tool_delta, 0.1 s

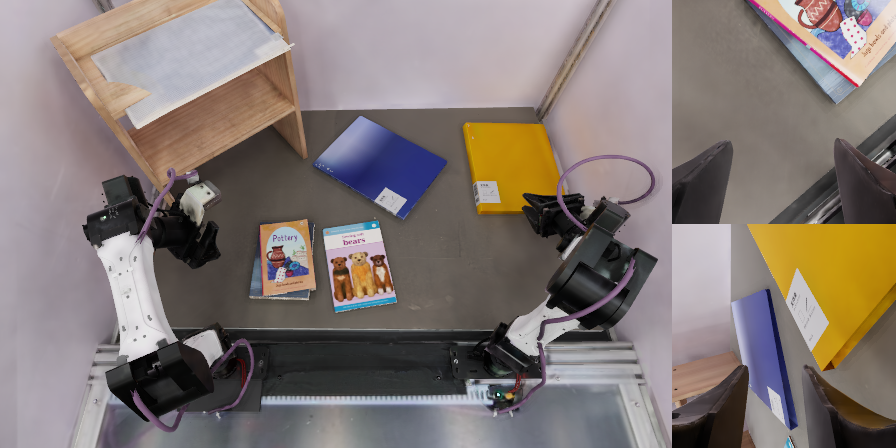R 442 858 525, -13 40 91, 17 91 -38, 33. L -302 744 373, 44 77 45, 72 -1 -69, 62. Camera 954, -4 87 48, 100 4 0

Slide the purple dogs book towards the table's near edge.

R475483517495491484501 L500500500500500500499
